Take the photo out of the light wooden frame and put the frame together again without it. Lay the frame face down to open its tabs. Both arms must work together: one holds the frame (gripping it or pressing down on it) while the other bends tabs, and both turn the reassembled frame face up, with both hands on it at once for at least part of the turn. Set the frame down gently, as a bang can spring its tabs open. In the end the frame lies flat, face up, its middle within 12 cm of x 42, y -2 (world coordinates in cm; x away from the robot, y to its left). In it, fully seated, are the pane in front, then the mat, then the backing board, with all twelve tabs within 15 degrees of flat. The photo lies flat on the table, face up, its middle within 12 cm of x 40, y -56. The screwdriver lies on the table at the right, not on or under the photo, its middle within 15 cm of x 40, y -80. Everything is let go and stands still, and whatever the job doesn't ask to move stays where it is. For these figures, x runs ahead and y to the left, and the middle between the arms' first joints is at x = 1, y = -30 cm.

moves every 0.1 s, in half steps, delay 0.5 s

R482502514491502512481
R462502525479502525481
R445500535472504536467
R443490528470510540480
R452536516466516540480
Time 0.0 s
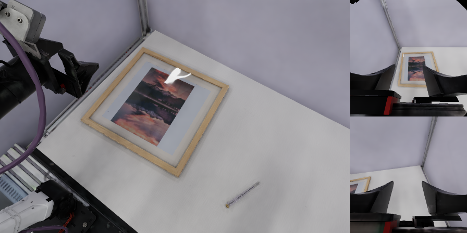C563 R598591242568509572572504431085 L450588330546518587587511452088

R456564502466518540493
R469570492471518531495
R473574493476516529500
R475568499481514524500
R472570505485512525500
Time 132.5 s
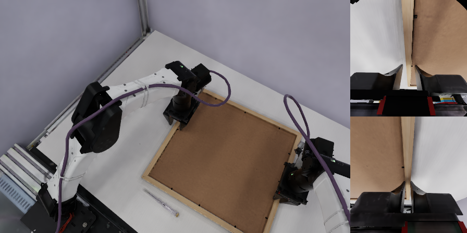C563 R584686275503600504587499450015 L500685334502600502587499450039

R495544482489502503490 L500506494498500501480
R495544482491502504490 L497506495497500503485
R493544481489502503490 L492506498
R495544482489502503490 L494506498
R495544482491502504490 L494506498
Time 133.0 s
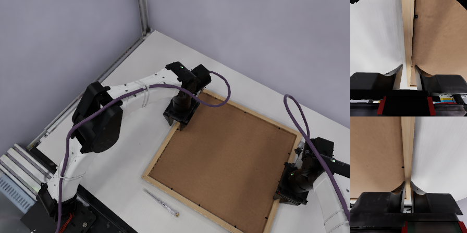C563 R584686275503600504587499450015 L501685333503600502587498450029

R495544482491502504490 L494506498497500503478
R495546482489502503490 L494506498497500503478
R493544481489502503490 L494504498497500503480
R495544482491502504490 L494504498497500503480
R493544481491502504490 L495506496497500503480
R493544481489502503490 L494504498
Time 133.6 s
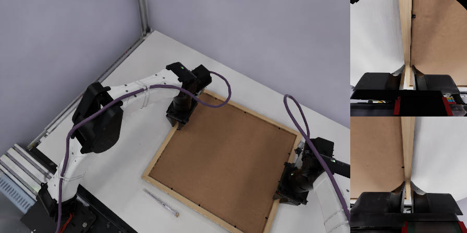C563 R584686275503600504587499450015 L501685333503600502587498450021

R495544482489502503490 L494506498
R495544482491502504490 L494504498491500489490
R495544482491502504490 L494504498482500474490
R495544482489502503490 L495500496476500460490
R493544481489502503490 L498498493468502452490
R493544481491502504490 L498496493466504449490
R495544482491502504490 L498492493468506452490
R493546481489502503490 L500492494473506455490
R493544481489502503490 L500492494478508461490
R495544482489502503490 L500492492487508472490
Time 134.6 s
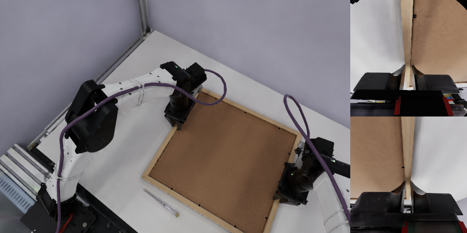C563 R584686275503600504587499450015 L501685333516599496587484453021

R495544482491502504490 L500492494493508481490
R495544482491502504490 L500492494501508496514
R495544482489502503490 L502492494507508506514
R493544481489502503490 L502494494514508518515
R493544481489502503490 L501494496522508533500
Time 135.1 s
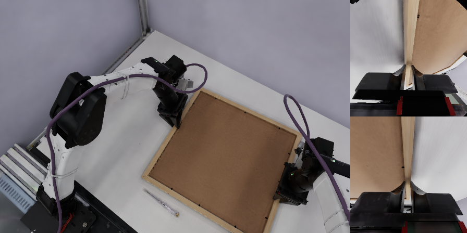C563 R584686275503600504587499450015 L500685334540589481580455460017

R495544482491502504490 L501492504528506541500
R495544482491502504490 L500490515532502544500
R493546481489502503490 L496492515532500544500
R493546481489502503490 L494496515532498544500
R495544482489502503490 L494498515526498534479
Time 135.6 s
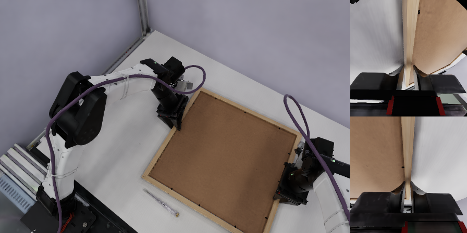C563 R584686275503600504587499450015 L500687331535592481581460457030

R493546481489502503490 L494500515518496526479
R493544481491502504490 L494502515509496513473
R495544482491502504490 L504504507503498503485
R493544481491502504490 L507502506497498489485
R495544482491502504490 L507500506491498479485
